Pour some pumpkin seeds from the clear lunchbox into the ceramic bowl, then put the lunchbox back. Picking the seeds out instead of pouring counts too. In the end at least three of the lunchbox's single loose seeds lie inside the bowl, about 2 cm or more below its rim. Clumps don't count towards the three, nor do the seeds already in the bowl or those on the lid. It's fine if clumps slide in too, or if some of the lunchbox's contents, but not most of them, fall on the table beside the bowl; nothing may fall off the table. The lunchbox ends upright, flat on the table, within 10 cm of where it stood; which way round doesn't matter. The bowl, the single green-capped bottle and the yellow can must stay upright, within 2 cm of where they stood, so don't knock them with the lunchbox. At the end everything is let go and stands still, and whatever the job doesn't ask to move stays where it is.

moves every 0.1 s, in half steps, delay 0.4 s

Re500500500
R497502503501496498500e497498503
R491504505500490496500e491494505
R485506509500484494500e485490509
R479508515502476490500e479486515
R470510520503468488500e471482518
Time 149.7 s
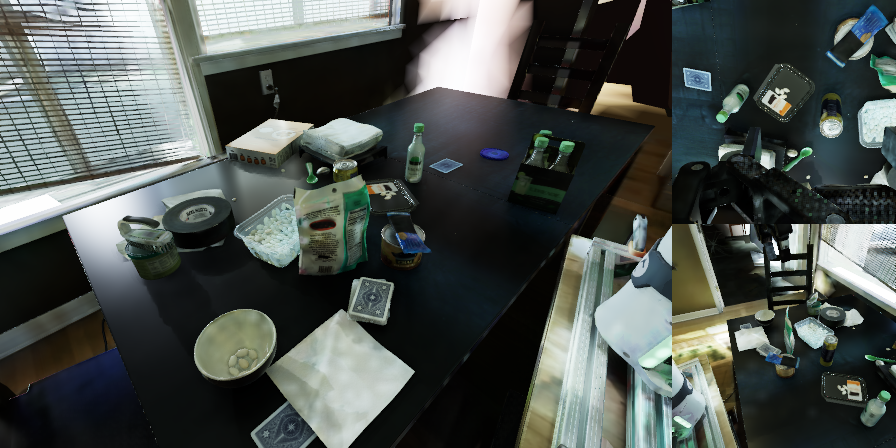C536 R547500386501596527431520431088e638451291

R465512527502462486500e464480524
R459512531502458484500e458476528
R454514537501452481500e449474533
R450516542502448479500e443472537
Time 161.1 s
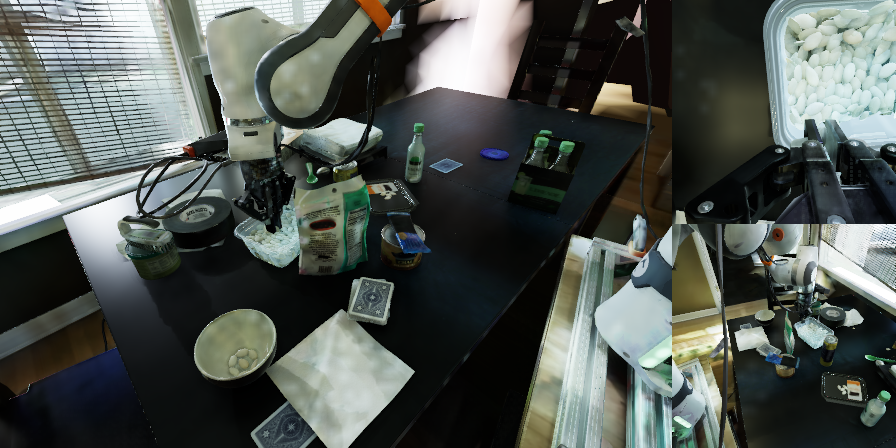C536 R467594375501600499559500581011e568469366

R463452428503504503490
R463454417503504503490
R469456433503504503490
R474458428503506503490
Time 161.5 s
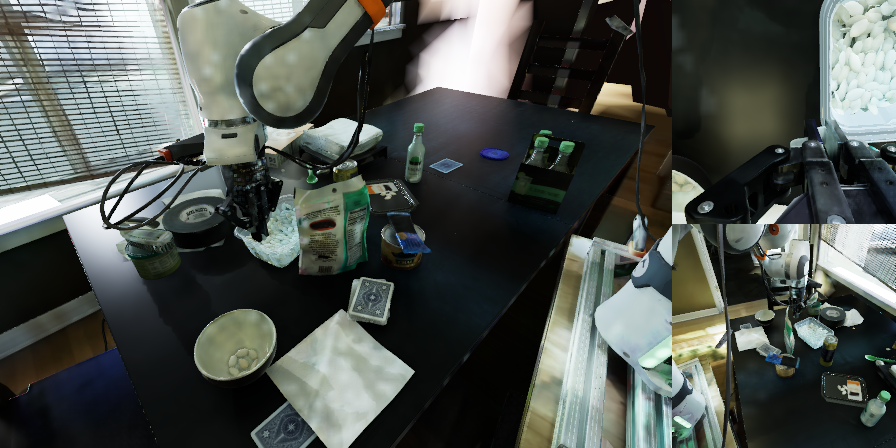C536 R463592365501600498559501581011e566468363

R477460425503506503490
R477464415503506503490
R482464430504504502490
R483470426
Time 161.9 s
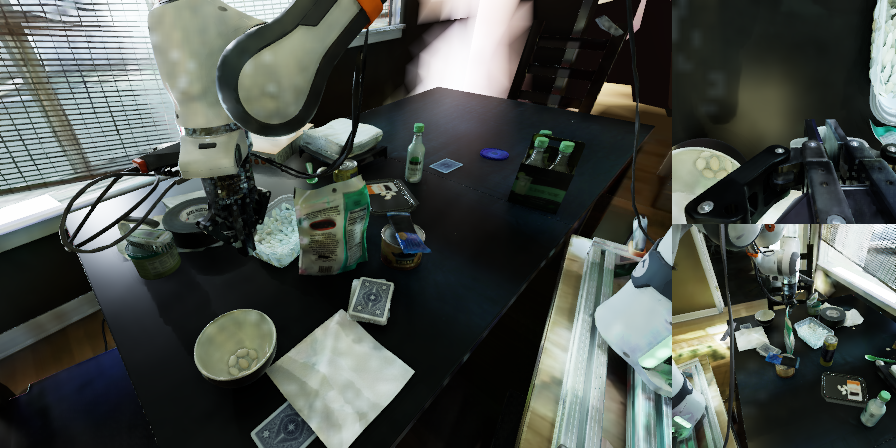C536 R460591354501600498558501581011e563468359

R484474424503504503490
R485478416503504503490
R485478431503504503490
R490498435504504506490
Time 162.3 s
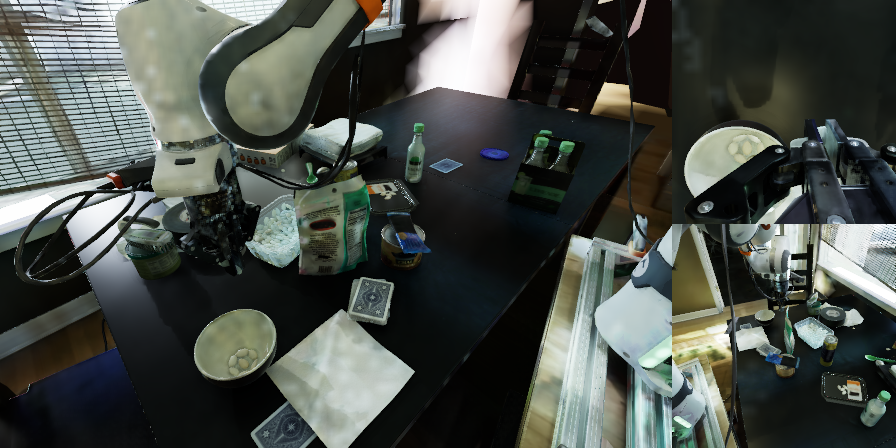C536 R458590342501600498559501581011e561468356

R494516441504504506490
R496534442503504508490
R493554454502504510490
R492568466502504510490
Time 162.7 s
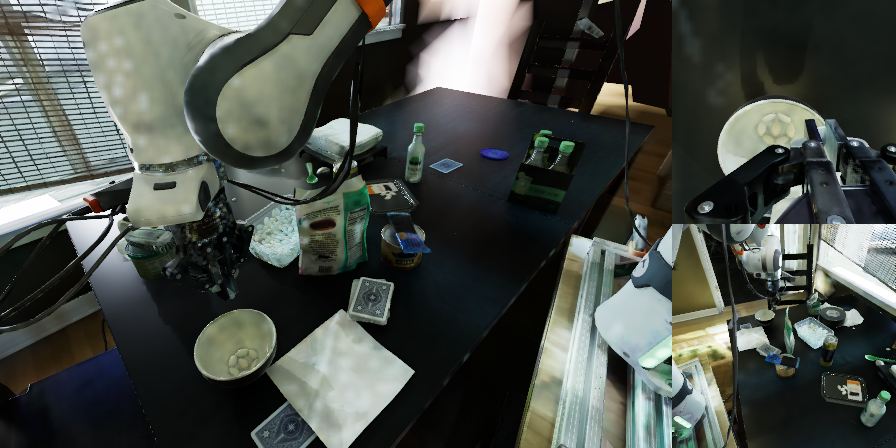C536 R458591330503600498559500581011e558468352

R488552482502504510490
R480544492500504511490
R474534496502502512490
R468518500502502512514
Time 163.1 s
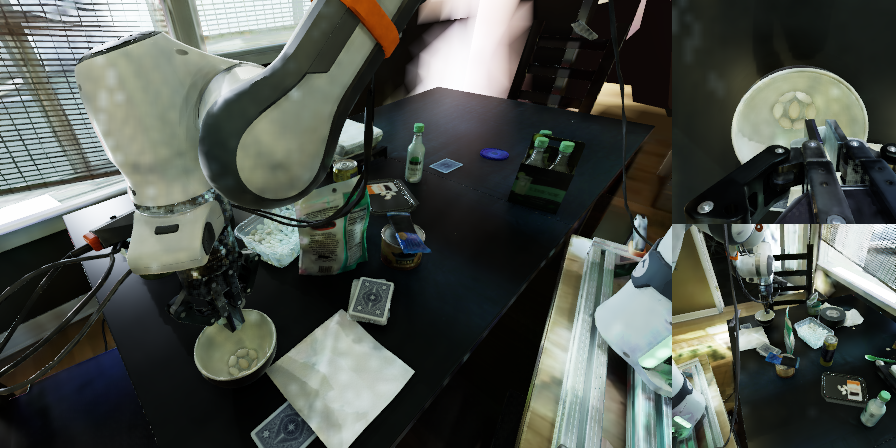C536 R462599322504600499559498581011e556469350

R468504498502502512511
R465490496502502512511
R463482500502502512500
R463452500504502512500
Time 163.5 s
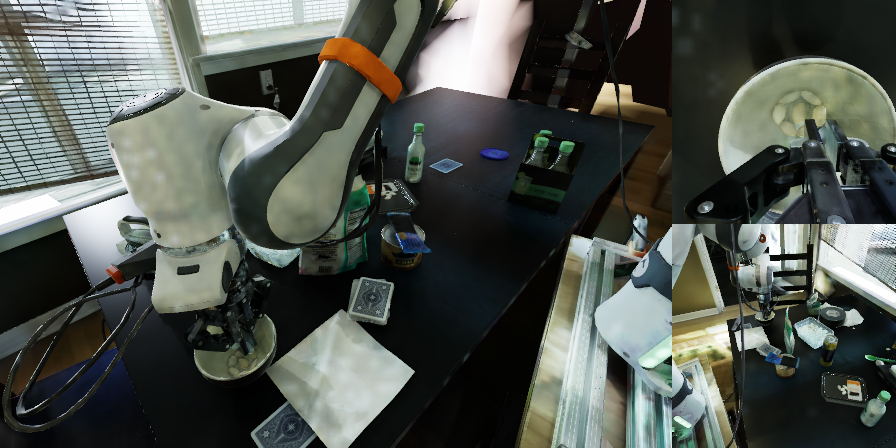C536 R464609320505600499560498580011e552473351

R463424500504502512500
R468390508505502509500
R474364515504502506500
R481346531
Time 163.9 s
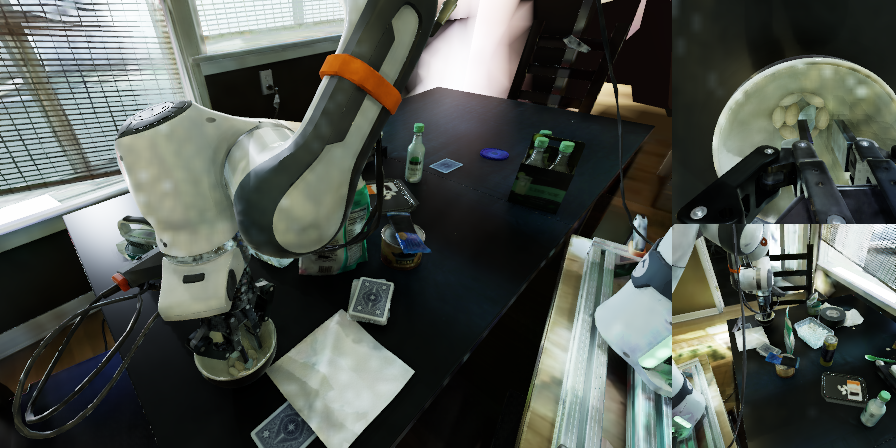C536 R464610320504600498560499580022e552474351

R484338548
R485340557500498500512
R487346557498498499512
R493390538498498499510
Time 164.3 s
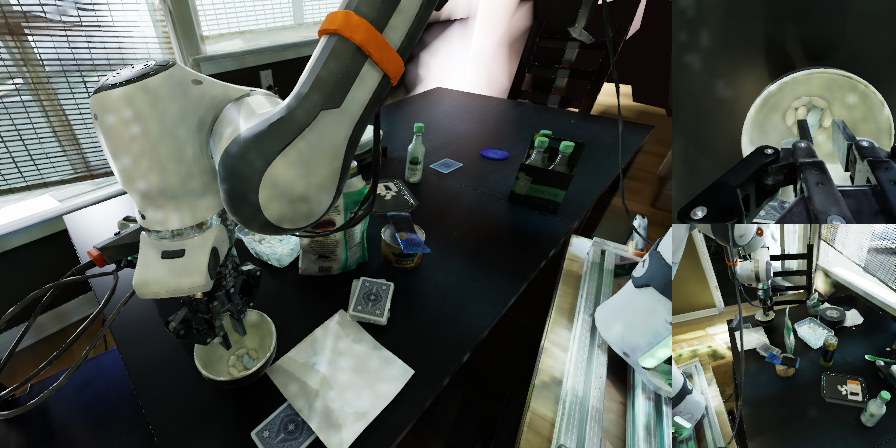C536 R460600320500600500560500580022e555470349

R498428516
R501462498
R502476490496496498500
R499478491496496498500
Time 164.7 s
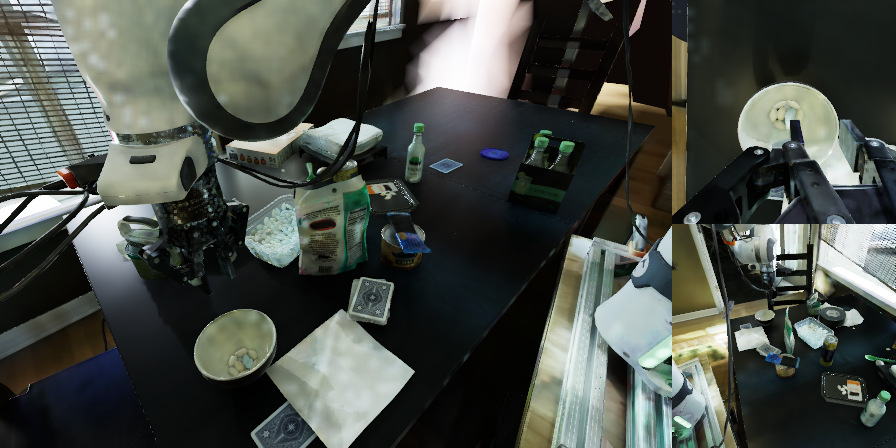C536 R457579329499600501562500579034e563462348

R499478491496496498500
R498478495
R498480499
R497486501
